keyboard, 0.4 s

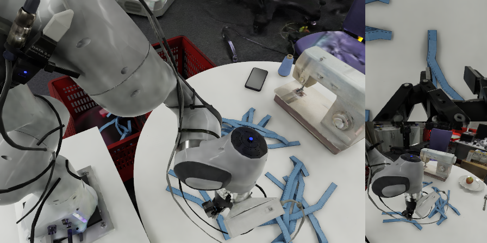R 114 715 259, -2 100 -1, -92 -2 -39, 50. Camera 843, 0 77 64, 100 0 0

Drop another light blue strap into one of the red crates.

-
